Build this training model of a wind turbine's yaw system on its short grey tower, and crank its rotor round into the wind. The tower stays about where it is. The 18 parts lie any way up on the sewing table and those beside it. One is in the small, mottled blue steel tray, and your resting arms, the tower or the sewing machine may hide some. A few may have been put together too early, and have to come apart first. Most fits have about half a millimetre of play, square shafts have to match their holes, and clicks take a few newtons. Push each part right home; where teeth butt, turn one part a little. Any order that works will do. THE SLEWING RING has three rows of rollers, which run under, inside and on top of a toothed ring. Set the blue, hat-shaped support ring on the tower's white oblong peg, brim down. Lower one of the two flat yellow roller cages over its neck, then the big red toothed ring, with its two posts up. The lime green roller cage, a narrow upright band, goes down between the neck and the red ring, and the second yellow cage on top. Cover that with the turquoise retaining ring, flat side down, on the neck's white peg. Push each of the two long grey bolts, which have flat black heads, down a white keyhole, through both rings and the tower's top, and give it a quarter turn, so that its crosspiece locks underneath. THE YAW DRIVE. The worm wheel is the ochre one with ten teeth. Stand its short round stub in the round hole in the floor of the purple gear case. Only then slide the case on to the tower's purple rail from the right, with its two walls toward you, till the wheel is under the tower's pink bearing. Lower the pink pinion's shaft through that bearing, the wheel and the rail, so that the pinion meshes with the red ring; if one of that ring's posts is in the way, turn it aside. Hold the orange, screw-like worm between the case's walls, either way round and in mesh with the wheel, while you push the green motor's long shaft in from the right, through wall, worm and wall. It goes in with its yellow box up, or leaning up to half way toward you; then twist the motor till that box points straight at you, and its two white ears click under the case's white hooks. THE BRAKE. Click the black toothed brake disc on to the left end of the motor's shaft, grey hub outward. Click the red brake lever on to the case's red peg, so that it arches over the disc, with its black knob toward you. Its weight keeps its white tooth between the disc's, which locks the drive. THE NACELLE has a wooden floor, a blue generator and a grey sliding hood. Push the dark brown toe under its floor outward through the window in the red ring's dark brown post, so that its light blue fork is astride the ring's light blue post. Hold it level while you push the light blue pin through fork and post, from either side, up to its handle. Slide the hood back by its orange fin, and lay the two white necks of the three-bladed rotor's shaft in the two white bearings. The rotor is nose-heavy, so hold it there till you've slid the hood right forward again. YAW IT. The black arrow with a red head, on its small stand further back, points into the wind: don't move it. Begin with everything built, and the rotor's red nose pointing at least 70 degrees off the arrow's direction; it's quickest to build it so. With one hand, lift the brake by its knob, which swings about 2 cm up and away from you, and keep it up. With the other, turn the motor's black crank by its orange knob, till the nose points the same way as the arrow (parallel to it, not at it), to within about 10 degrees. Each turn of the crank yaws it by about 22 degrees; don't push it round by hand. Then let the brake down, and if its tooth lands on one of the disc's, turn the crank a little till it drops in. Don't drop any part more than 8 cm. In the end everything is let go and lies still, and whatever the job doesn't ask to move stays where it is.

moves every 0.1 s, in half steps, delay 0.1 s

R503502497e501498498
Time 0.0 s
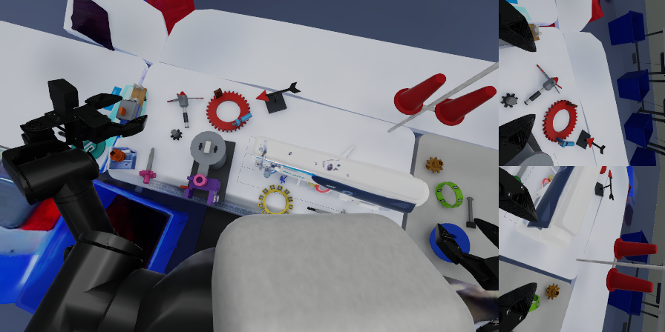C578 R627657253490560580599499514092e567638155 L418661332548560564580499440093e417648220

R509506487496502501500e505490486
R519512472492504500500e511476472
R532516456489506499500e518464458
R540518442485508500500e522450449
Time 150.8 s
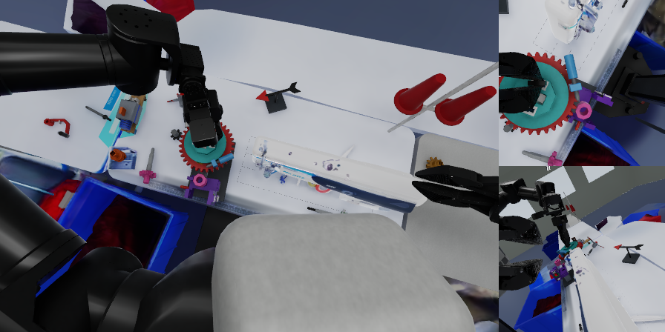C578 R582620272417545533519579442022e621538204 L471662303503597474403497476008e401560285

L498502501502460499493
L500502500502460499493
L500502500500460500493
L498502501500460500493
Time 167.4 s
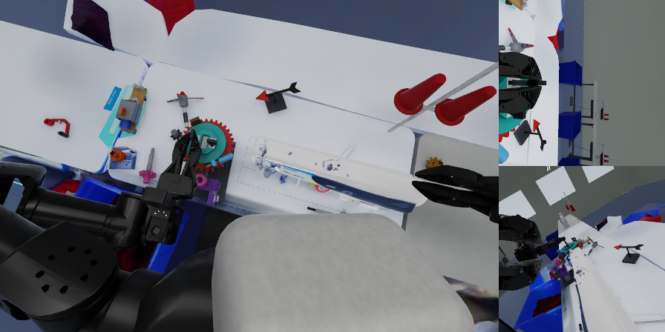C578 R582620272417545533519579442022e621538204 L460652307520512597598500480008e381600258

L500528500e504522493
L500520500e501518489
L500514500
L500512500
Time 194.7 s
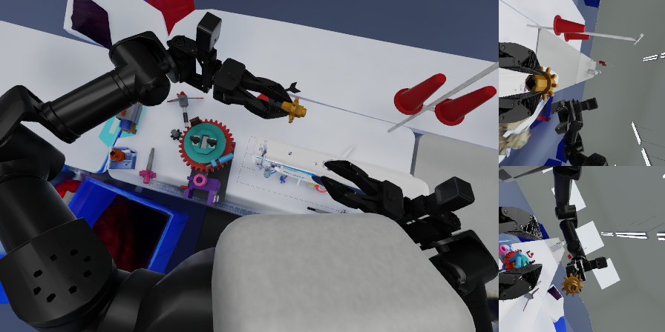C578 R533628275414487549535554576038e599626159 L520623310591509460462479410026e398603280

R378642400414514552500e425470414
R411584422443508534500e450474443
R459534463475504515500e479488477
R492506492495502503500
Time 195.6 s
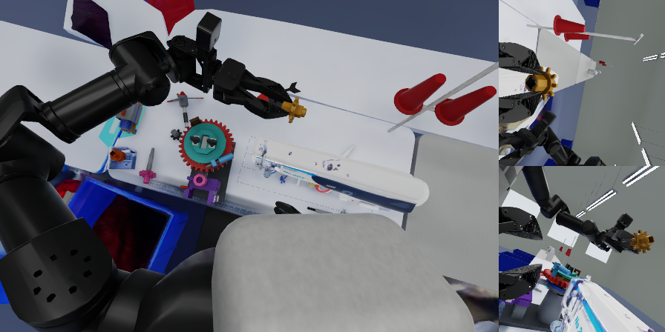C578 R513652259423490563518591536038e585622145 L520623310591509460462479410026e398603280

R467598515476512511500e440542510
R433626514469514515500e417556516
R394630507466508519500e404560528
R360614502468502521500e401560539
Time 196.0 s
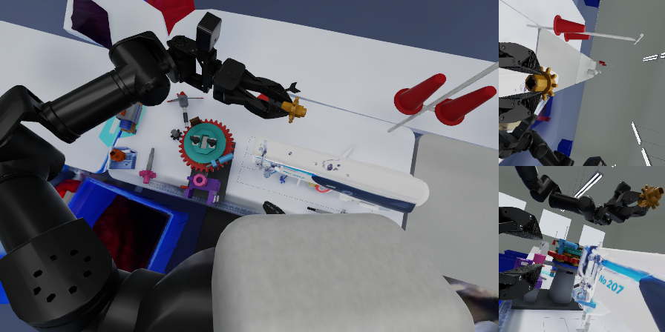C578 R504672262428496570513597518038e574630147 L520623310591509460462479410026e398603280

R346586497472496520500e408550543
R357554492479492516500e423536539
R403528495488494509500e451522527
R458510499495496505500e481510513
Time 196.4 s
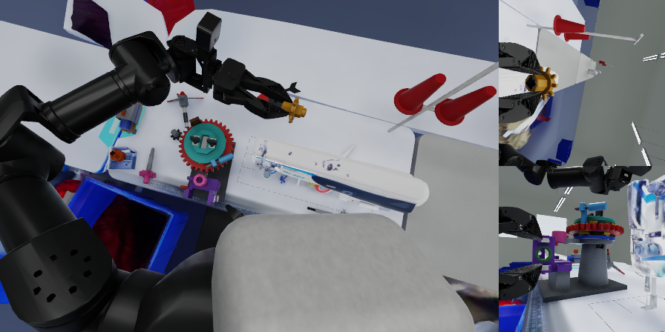C578 R477688261427500568501600501038e558639154 L520623310591509460462479410026e398603280

R492502500
hold
hold
hold
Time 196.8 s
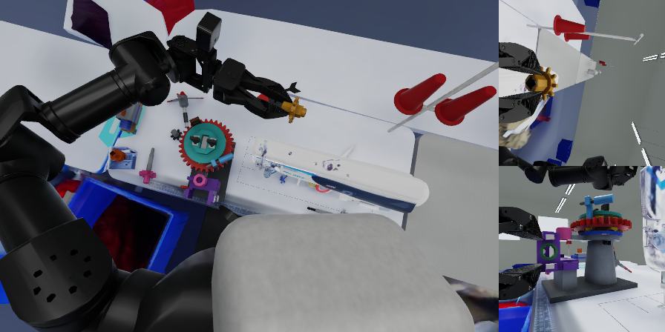C578 R474689260426500567500600499038e556640155 L520623310591509460462479410026e398603280

R497500505502500499540
R494500508502500499540
R492500508502502499540
R489500507502500499524e523510515
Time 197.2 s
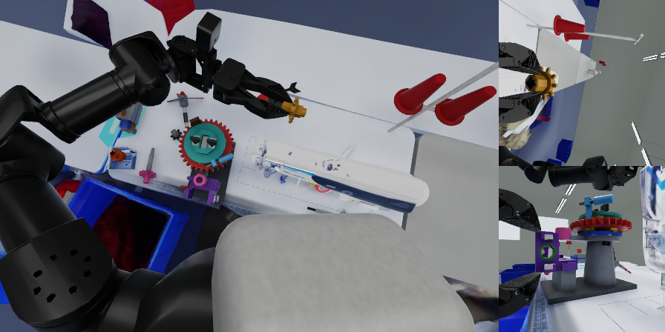C578 R474689261426500567500600500070e556640156 L520623310591509460462479410026e398603280

R489500505502500499512e532512518
R488504501502498499505
R485502504
R486502510
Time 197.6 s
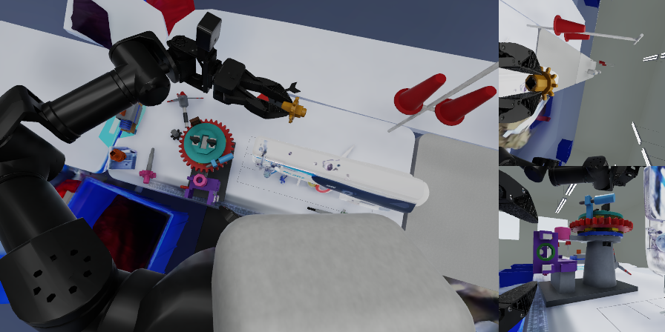C578 R472689262426499568500600502089e559642159 L520623310591509460462479410026e398603280

R485498514e511512520
R485500512e518512522
R485500506
R487500506
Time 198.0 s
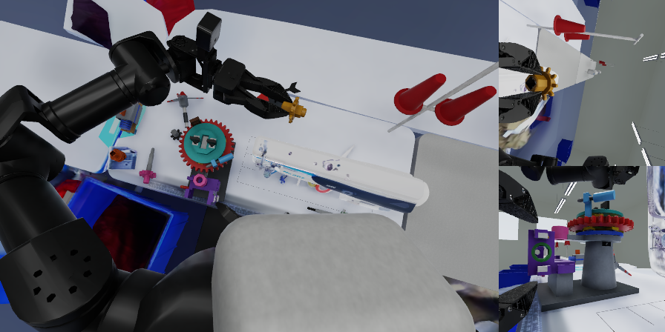C578 R469689265427499568500600502089e560644162 L520623310591509460462479410026e398603280

R490502509
R490500509e510508516
R491502506e517508518
R490502503
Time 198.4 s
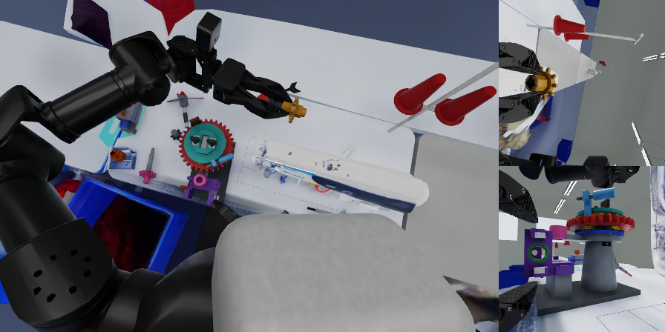C578 R468689267427498568499600502089e560645164 L520623310591509460462479410026e398603280

R492502502
R495502503
R493500506
R491500506e512506515
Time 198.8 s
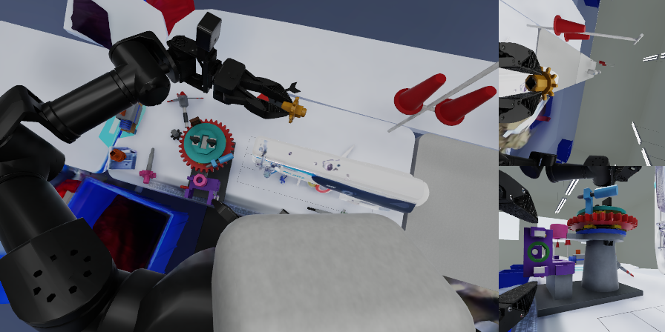C578 R466689267426499568500600502089e561646166 L520623310591509460462479410026e398603280

R493500506e515508517
R492502500
R492502502
R493502504
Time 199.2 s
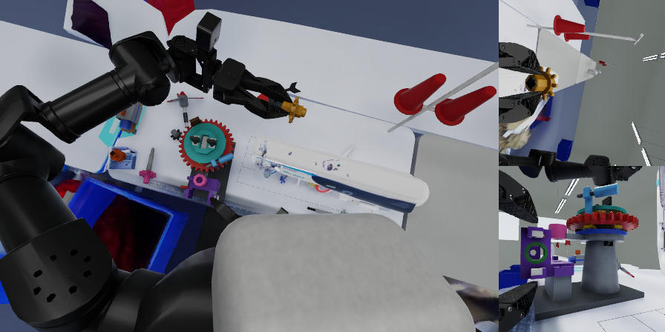C578 R465689269426499568500600502089e563647168 L520623310591509460462479410026e398603280

R493500506
R493502506e510506516
R495502503e515506517
R495502497499498498474
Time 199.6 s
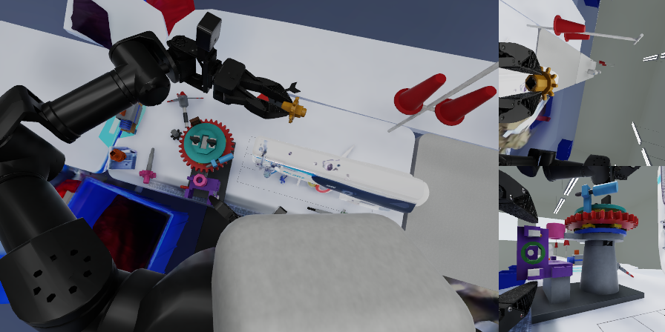C578 R464689270427498568499600502089e563647170 L520623310591509460462479410026e398603280

R499502498499498498474
R500500500500500500478
R500500500500500500487
R500500500500500500487
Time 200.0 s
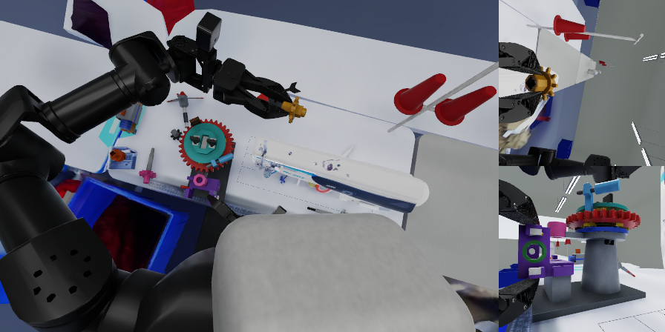C578 R464689270426499568500600501077e564648171 L520623310591509460462479410026e398603280

R500500500500500500487
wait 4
R504500499
R506500498
R514500496
R520500497
R524500496
R524500496e528496503
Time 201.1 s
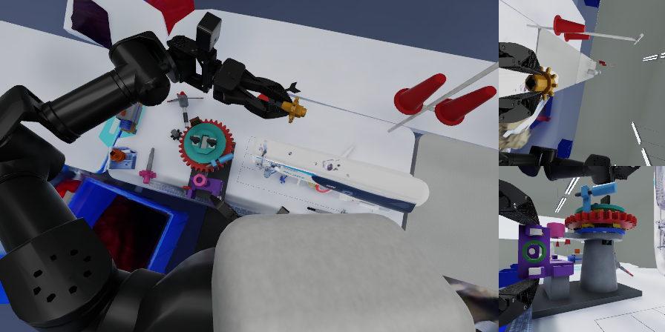C578 R467689269426499568500600501077e566647170 L520623310591509460462479410026e398603280

R522500496e528496503
R520500497
R514500496
R514500496
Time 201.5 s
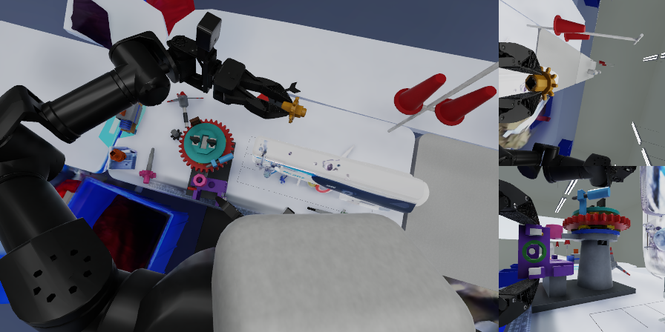C578 R470689268426499568500600501077e570647170 L520623310591509460462479410026e398603280

R514500498
R516500498
R514500496
R512500497
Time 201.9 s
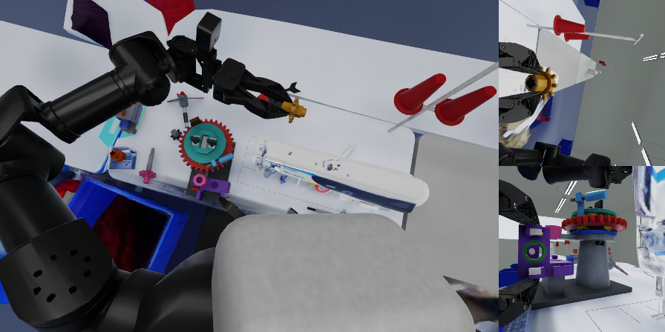C578 R473689268426499568500600501077e572646170 L520623310591509460462479410026e398603280

R510500497
R510500499
R510500497
R510500497
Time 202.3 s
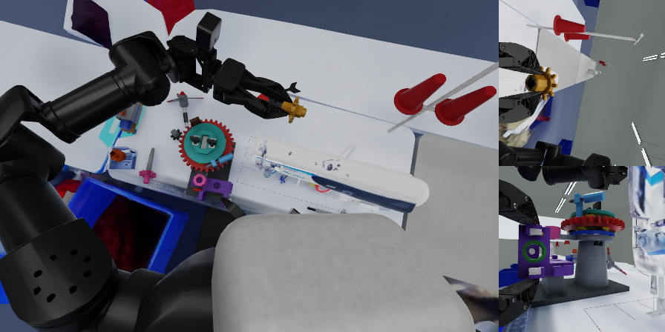C578 R475689268426499568500600501077e574645169 L520623310591509460462479410026e398603280

R510500497
R508500498
R508500498
R508500498
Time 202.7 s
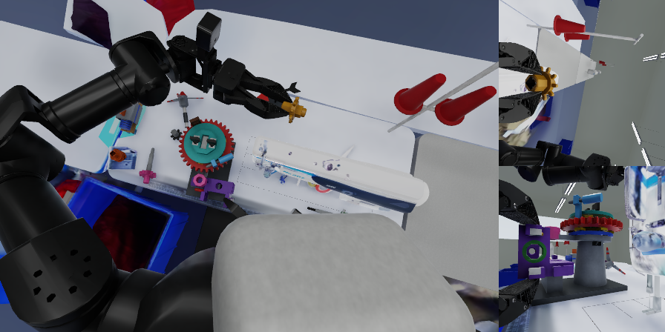C578 R476689267426499568500600501077e575645169 L520623310591509460462479410026e398603280

R508500500
R508500500
R510500497
R510500497
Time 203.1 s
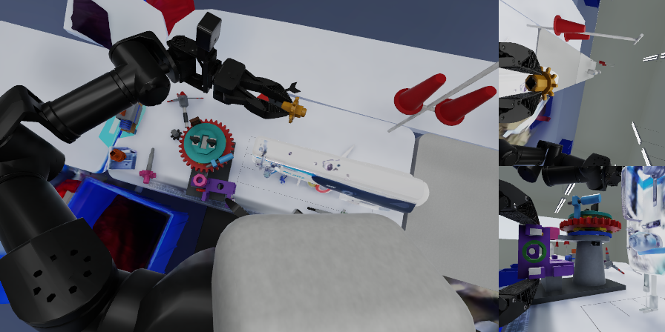C578 R478689267426499568500600501077e576645169 L520623310591509460462479410026e398603280

R506500498
hold
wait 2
L503516512497496505490e503500503
L504560538491484519490e506498507
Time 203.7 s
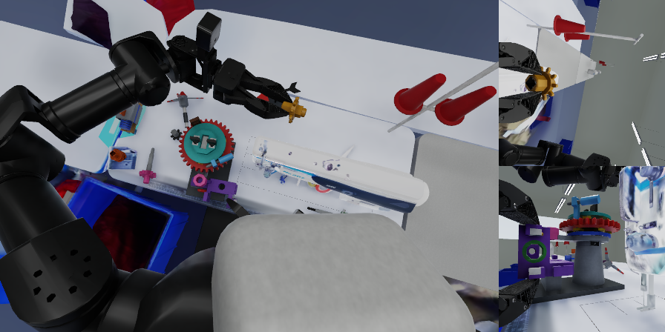C578 R478689267426499568500600501077e576644169 L520623311591509460463479410026e398603280

L498620569483470536490e511498510
L478676587478460551490e514498513
L446716591478454564490e514496515
L408730582480452572490e514494515
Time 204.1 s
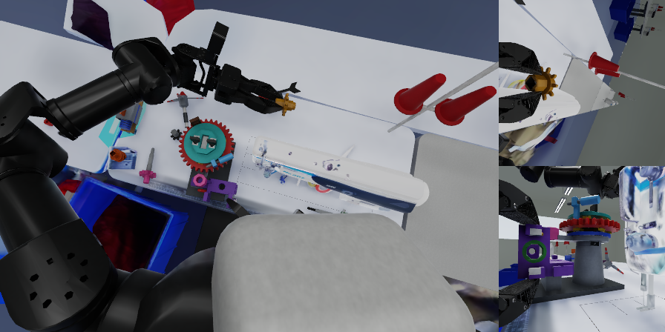C578 R479689267426499568500600501077e576644169 L518650326593532480494462408026e400602282

L375720566485456574490e514492515
L360688548489464569490e514492513
L371638530492474556490e511494511
L412582513495486535490e508498506
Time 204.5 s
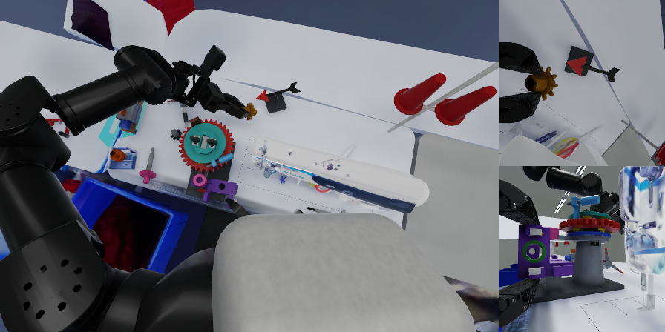C578 R479689267426499568500600501077e576644169 L493691339569573500540462417026e402601284

L466530503497496513490e503500503
L496506499
L502500499
hold
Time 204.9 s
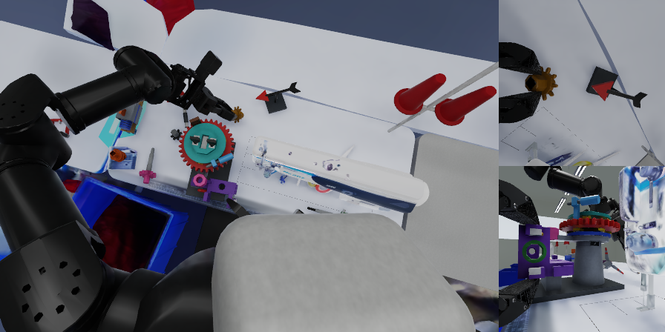C578 R479689267426499568500600501077e576644169 L485698340561579501547465419026e403601285

hold
L500514500
L500522500
L501522496
L498520494
L499518498
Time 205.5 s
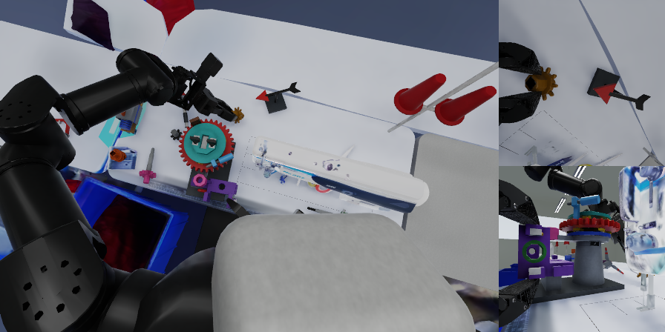C578 R479689267426499568500600501077e576644169 L485701341561579502547465419026e404602285

L499518496
L501514496
L501512496
L499514496
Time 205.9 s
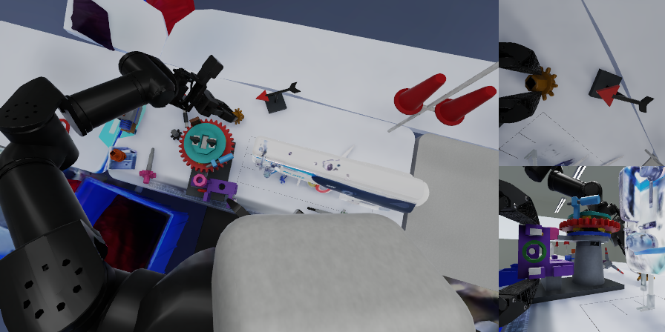C578 R479689267426499568500600501077e576644169 L485703341561579502547465419026e405603285

L499512496
L499510496
L499508498
L499508496500500500521
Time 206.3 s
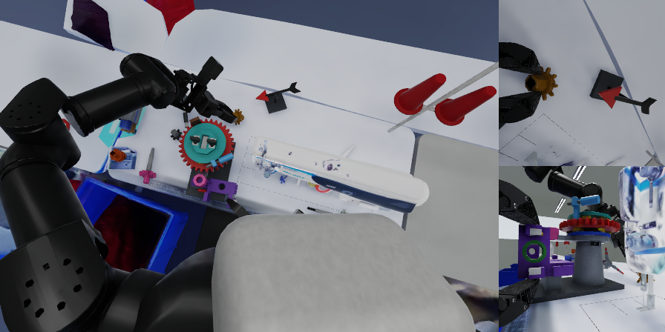C578 R479689267426499568500600501077e576644169 L485705341561579502547465419026e406604285

L499506496500500500521
L499504496500500500517
L499504496500500500507
L499504496
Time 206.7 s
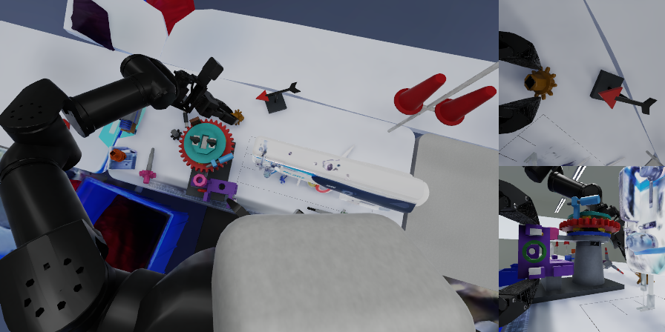C578 R479689267426499568500600501077e576644169 L485705341561579502547466419044e406604285

L499502496
hold
hold
hold
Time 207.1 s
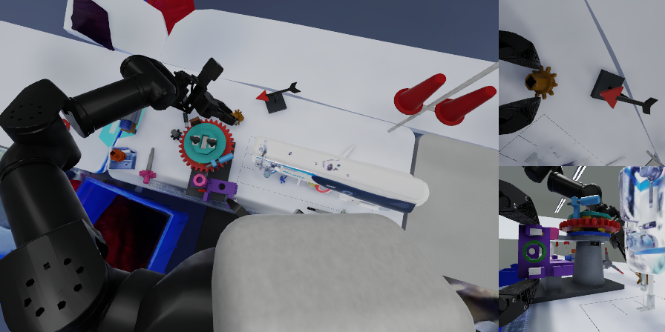C578 R479689267426499568500600501077e576644169 L485706341561579502547466419045e405604285

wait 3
L487484499
L473466499
L466452503
L468448504
L483464505512512499492
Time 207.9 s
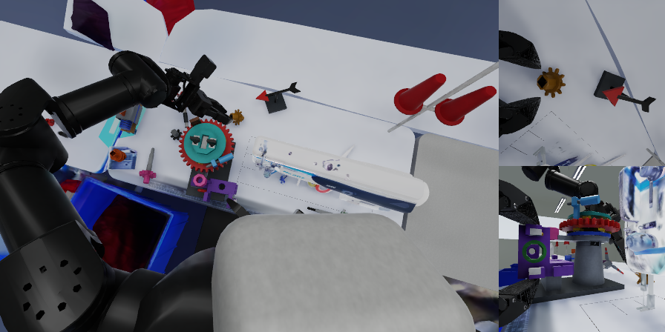C578 R479689267426499568500600501077e576644169 L480700340560580501548465419045e401601283

L496480507523524500492
L501492498525530502493
L501494496523530502500
L499494498523530502500
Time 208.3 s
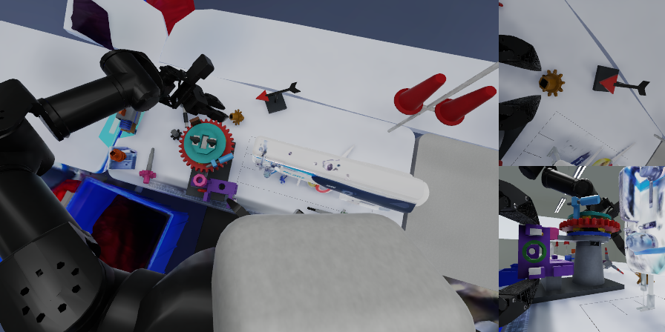C578 R479689267426499568500600501077e576644169 L478696340560580503533479408038e397598281

L500494500525530502500
L499496498525530502500
L499498496523530502500
L499498498523530502500
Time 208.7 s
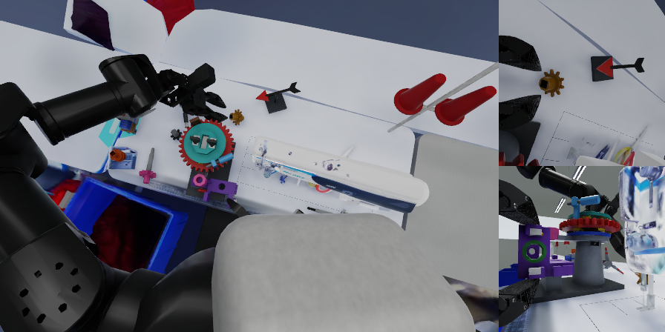C578 R479689267426499568500600501077e576644169 L478696340560580505512497401037e395597279

L499498498525528502500
L499498498525528502500
L497498497523530502500
L498500499523530502500
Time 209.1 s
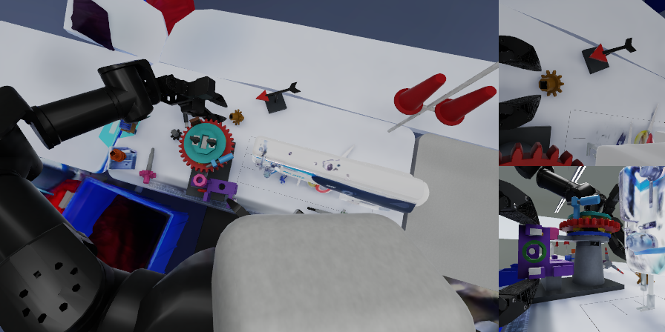C578 R479689267426499568500600501077e576644169 L478695340560580507491516402037e394597278

L496502501523528502500
L496502501525528502500
L494502502526528503500
L494502500524528504500
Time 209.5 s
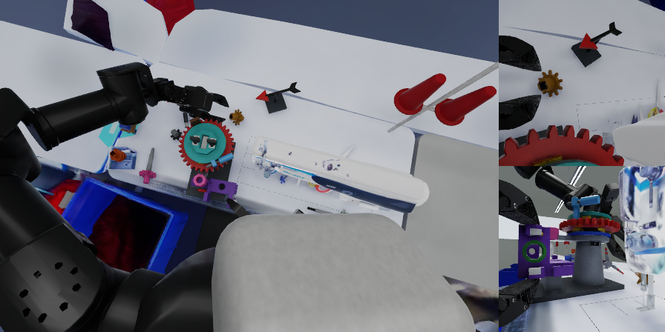C578 R479689267426499568500600501077e576644169 L478695340561579508470533410037e393597277

L498500501523530502500
L497498505525530502500
L497498505525528502500
L499500502525528502500
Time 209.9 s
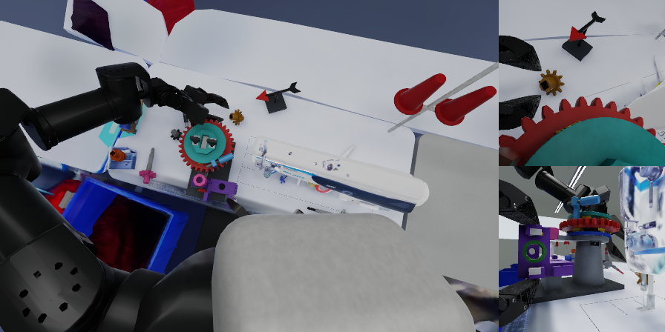C578 R479689267426499568500600501077e576644169 L477695339561578509451547426037e393597278

L501500502526528503500
L499500502526528503500
L501498504525530502500
L499498504525530502500
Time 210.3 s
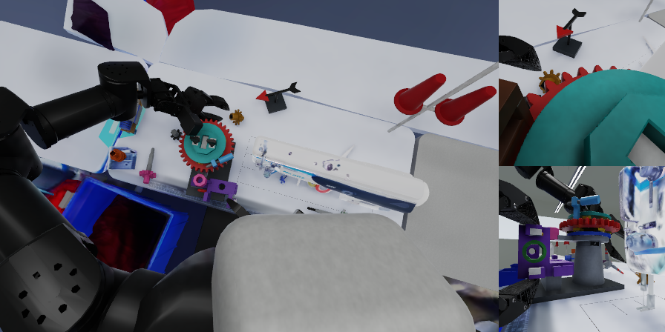C578 R479689267426499568500600501077e576644169 L477695339562578511437558448037e394597278

L499498504525528502500
L499498504523528502500
L501500502524530504500
L501498504526530503500
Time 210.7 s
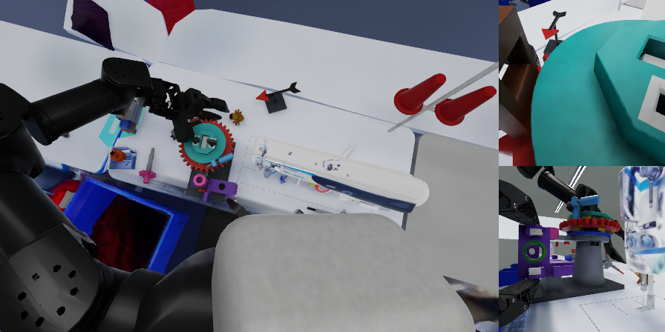C578 R479689267426499568500600501077e576644169 L477696339563577511427564474037e395597279

L501498504525528502500
L501498502525528502500
L502500501525530502500
L504498499525530502500
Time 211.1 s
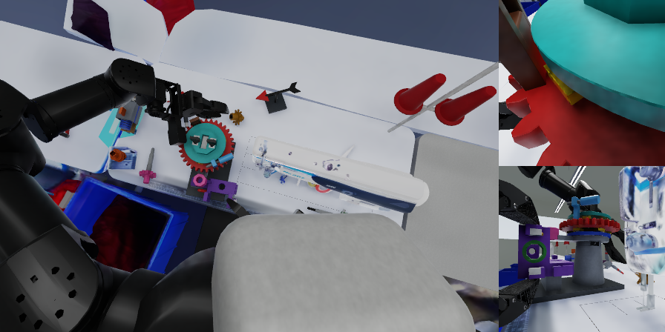C578 R479689267426499568500600501077e576644169 L476696340564576512424565502037e396596280

L502500501525530502500
L502498501525530502500
L501500502525528502500
L504500501525530502500
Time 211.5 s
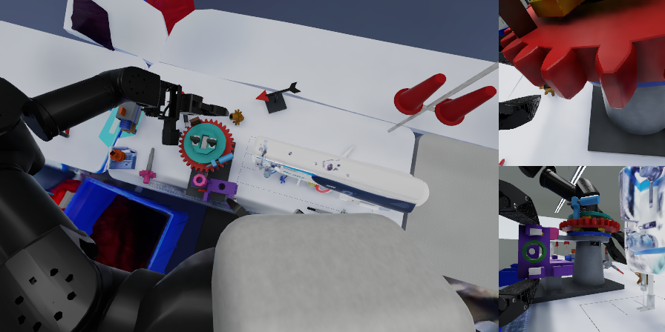C578 R479689267426499568500600501077e576644169 L477696340566574511426560531037e396596280

L500502500525530502500
L502500501525528502500
L502500499525528502500
L502502499525530502500
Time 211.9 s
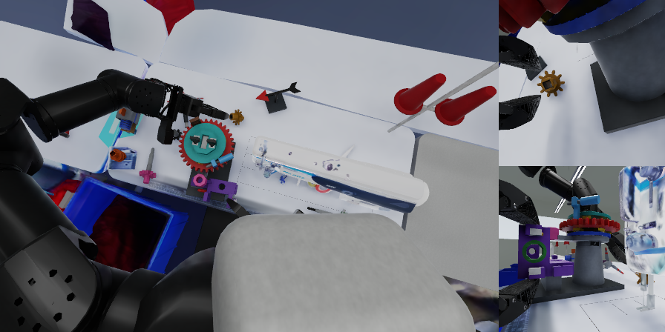C578 R479689267426499568500600501077e576644169 L477697340567573510435551556037e395595280

L500504500523530502500
L502506501524528504500
L504506501526528503500
L504502499515518500500
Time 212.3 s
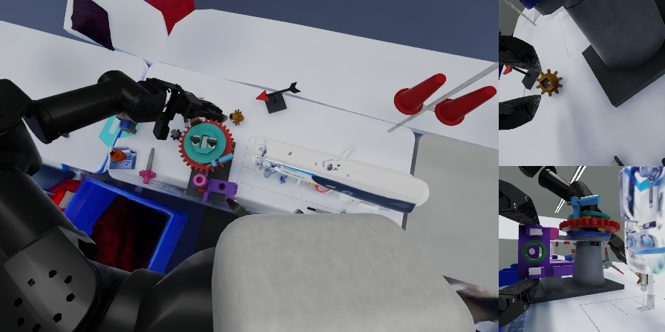C578 R479689267426499568500600501077e576644169 L476698340568573509448538577037e395595280

hold
hold
hold
hold
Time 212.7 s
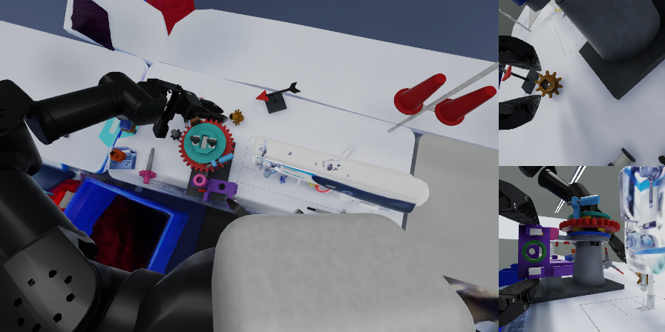C578 R479689267426499568500600501077e576644169 L477698339568573508453535581037e396596280

L510510506
L517518508501502498500
L522524505
L519524501
L519520501
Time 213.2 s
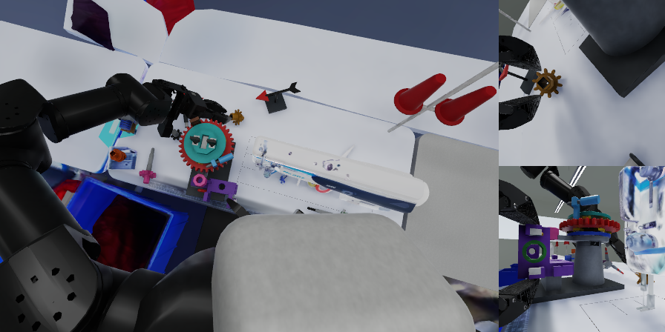C578 R479689267426499568500600501077e576644169 L480701341569572508454535581037e398598282

L513514501
L509512502
L509510502
L509508502
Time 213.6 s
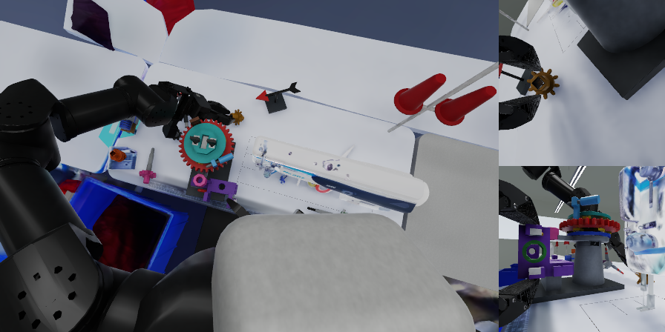C578 R479689267426499568500600501077e576644169 L483704341569572508454535582037e401600284

L506508500
L504506501
L504506501
L506508500
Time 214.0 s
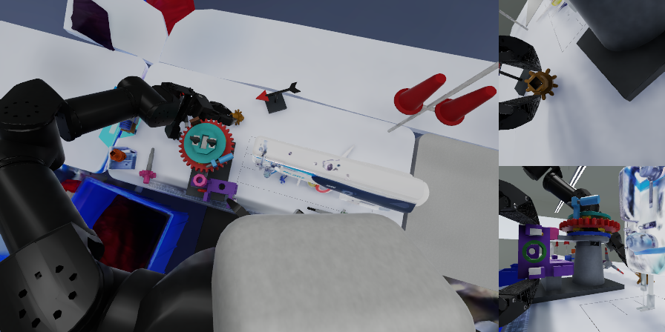C578 R479689267426499568500600501077e576644169 L484705341569572508454535582037e402601284

L504508501
L502504499498500501475
L500500500498500501474
L500498500500500500480
